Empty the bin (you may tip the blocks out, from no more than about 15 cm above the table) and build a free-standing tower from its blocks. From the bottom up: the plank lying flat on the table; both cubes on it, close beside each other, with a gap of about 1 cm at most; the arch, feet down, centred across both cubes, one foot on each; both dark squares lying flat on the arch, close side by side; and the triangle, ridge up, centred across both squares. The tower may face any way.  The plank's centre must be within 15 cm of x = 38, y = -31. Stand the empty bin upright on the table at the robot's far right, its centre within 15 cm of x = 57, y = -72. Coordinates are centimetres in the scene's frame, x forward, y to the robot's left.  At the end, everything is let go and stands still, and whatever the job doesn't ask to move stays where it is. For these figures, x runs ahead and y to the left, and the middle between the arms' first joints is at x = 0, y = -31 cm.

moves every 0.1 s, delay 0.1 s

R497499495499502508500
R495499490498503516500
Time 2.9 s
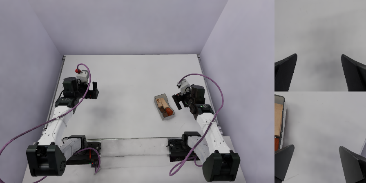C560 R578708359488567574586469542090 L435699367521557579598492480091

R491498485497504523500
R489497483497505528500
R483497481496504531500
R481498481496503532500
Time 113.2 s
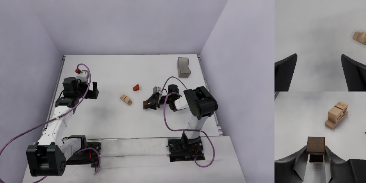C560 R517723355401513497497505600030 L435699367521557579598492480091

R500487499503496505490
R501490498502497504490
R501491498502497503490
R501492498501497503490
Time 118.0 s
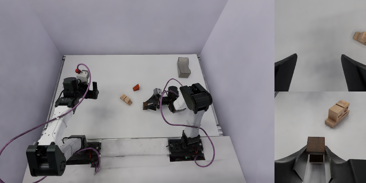C560 R517727355401510495495502600030 L435699367521557579598492480091

R500498499
R500498499
R500498498
R500498498
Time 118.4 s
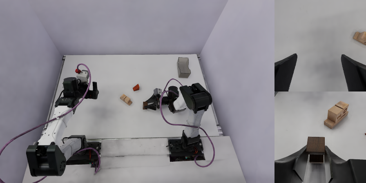C560 R517727356401509495495500600030 L435699367521557579598492480091

R500498498
R500498498
R500498498
R500498499
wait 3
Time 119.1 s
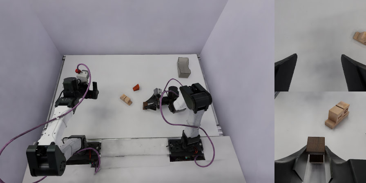C560 R517727355401509494494502600030 L435699367521557579598492480091

hold
R500499500500500500527
R500499501501500500527
R500499501501500500523
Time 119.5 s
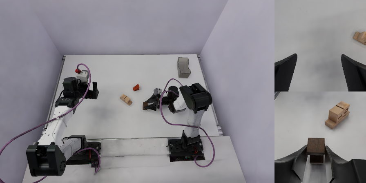C560 R517727355401509494494502600043 L435699367521557579598492480091

hold
hold
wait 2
R500482501500500499500
R500465501500500498500
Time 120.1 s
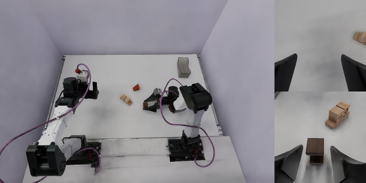C560 R517727355401509494494502600055 L435699367521557579598492480091

R500465501501500490500
R500475502502500482500
R500495502498501474500
R502513495493502467500
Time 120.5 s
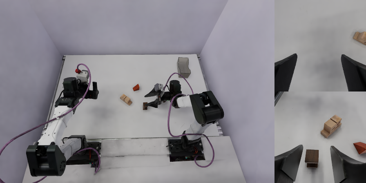C560 R517713358401513495494494600055 L435699367521557579598492480091

R503518489492501464500
R504513488495501463500
R507510489497501464500
R508508491498501464500
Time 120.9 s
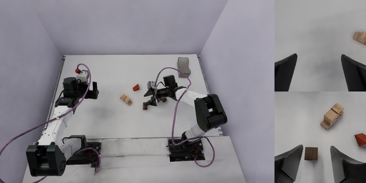C560 R516714358408540495494499600055 L435699367521557579598492480091

R509505493499501465500
R508502496500501465500
R509502496500501466500
R509504497500501465500
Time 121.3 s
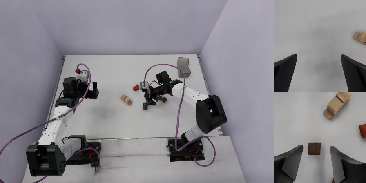C560 R516713357424565495493499600055 L435699367521557579598492480091

R509508497499502465500
R509508497499502465500
R509509497500503465500
R510508497500503465500
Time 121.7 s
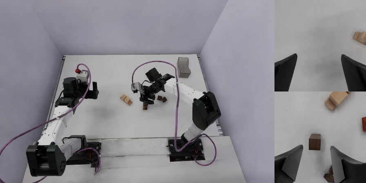C560 R515713356445584495491500600055 L435699367521557579598492480091

R512509497501504465500
R513509498501504465500
R515508498502504465500
R514507499502503466500
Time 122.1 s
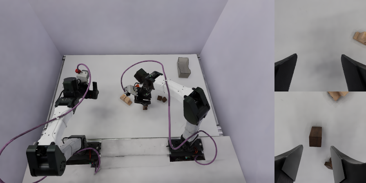C560 R515716356472596496492502600055 L435699367521557579598492480091

R514506499502502471500
R514506499502502476500
R514506498502502480500
R511505499502502482500
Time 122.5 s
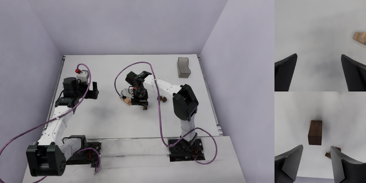C560 R517719356495600497493503600055 L435699367521557579598492480091

R507504499502501485500
R505501499502500489500
R505498499502500492500
R504496500502500494500
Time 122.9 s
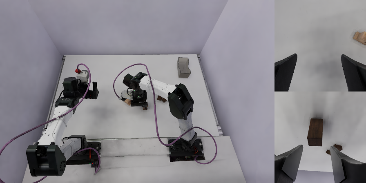C560 R518721356504600497494503600055 L435699367521557579598492480091

R503496500502500495500
R502496500502500495500
R502496499501500495500
R502496499501500496500
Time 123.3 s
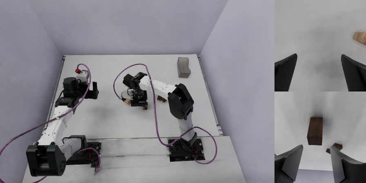C560 R518721356505600498494503600055 L435699367521557579598492480091

R501497499501500496500
R501497499501500496500
R501497500501499496500
R501497500501499496500
R501497500501499496500
R501497500501499496500
R501497500501499496500
R501498499501499496500
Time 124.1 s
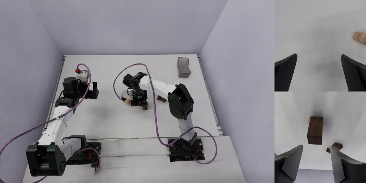C560 R518720356506600498495502600055 L435699367521557579598492480091

R502499498501500497500
R502500498
R502500500
R502500500
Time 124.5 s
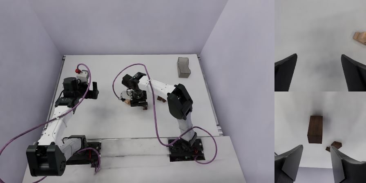C560 R518720356508600499494502600055 L435699367521557579598492480091

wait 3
R501508498
R500516497
R499524496
R500531495
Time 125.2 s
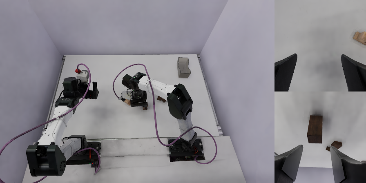C560 R518721356508600499494501600055 L435699367521557579598492480091

R500534497
R499535499
R499531500
R498527500
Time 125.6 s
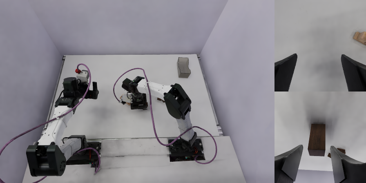C560 R519729355510599498494503600055 L435699367521557579598492480091

R499522500
R499519500
R500515499
R501512498
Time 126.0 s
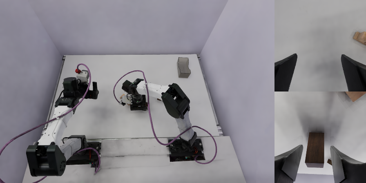C560 R518733355509600499495502600055 L435699367521557579598492480091

R502510497500501499461
R503509497499501499461
R503508496499500499472
R503508496499500499488
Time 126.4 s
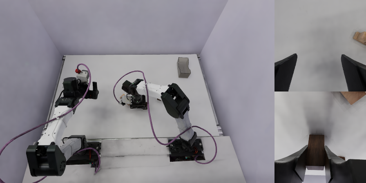C560 R518734355508600499495501600029 L435699367521557579598492480091

R503508496499500499488
R503508496499500499488
R503495496500501502490
R502481497501502504490
R500473498503504511490
R497464500506506518490
R491460502508508524490
